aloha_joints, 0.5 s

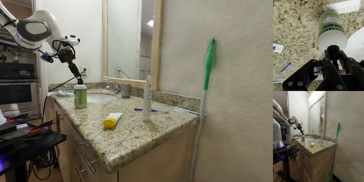R joints -24 -36 -26 -172 -36 162 20, 299 -254 149, 33 -26 -91, 62 79 0, 27. Camera -187 -799 201, 91 38 -15, 39 -92 3
[-0.418, -0.628, -0.450, -3.006, -0.625, 2.819, 0.346, 0.30]

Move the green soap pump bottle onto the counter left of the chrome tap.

[-0.413, -0.654, -0.451, -3.005, -0.618, 2.796, 0.341, 0.00]
